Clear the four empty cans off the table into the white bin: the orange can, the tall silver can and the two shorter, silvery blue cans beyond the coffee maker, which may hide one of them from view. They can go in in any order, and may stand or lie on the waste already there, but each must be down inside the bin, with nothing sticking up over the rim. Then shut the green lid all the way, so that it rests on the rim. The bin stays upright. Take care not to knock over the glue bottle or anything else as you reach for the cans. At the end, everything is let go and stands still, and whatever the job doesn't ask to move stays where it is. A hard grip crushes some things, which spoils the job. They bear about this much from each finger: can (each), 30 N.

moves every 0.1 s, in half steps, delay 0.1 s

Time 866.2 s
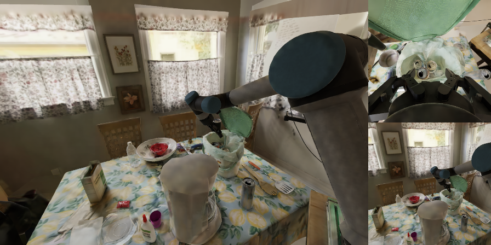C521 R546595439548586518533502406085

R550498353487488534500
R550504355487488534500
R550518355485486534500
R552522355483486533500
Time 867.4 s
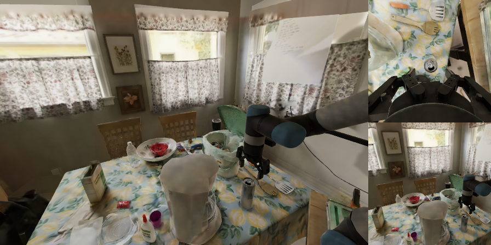C521 R567618379501600501549500413085

R500502500
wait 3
R496526497
R493550494
R493566493
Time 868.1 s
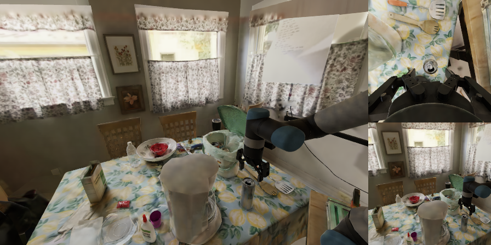C521 R567622378501600501549500413085

R495564495
R498550498
R500538498
R500520498498500502469
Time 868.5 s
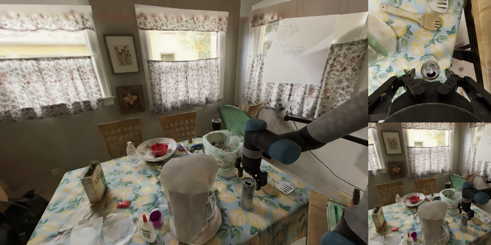C521 R566632378501600500549500413085

R500510498498500502469
R500502498500500500469
R500500500500500500484
hold
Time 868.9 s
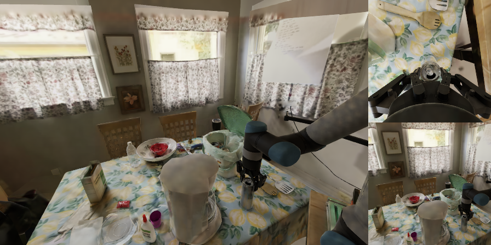C521 R566633378500600500549500413054

hold
hold
hold
R500468500
R500434500
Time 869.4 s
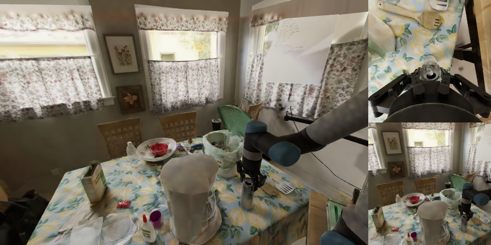C521 R567632378500600499549499413054

R496384507500500498500
R493360515501498496500
R484344527500494492500
R480346537498492491500
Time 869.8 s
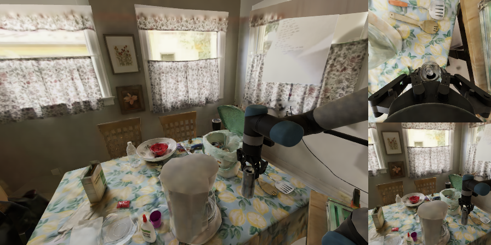C521 R565606380504600499551497414054

R475350550498490487500
R474354558498490487500
R468368577499488484500
R465380593497486483500
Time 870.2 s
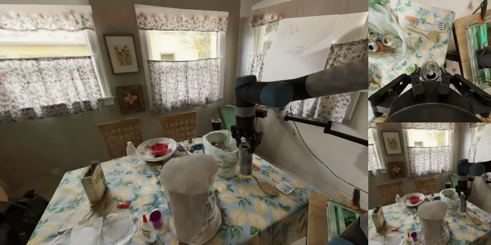C521 R560580392513599498556491418054

R461420619498484481500
R460452635498482479500
R462500645500482480500
R464520644502482482500
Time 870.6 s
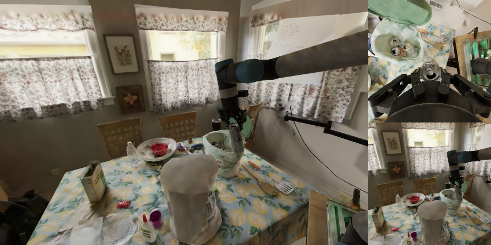C521 R553573416525597499563483424054

R473532613500486488500
R478526587500488490500
R489516543501494494500
R494506519
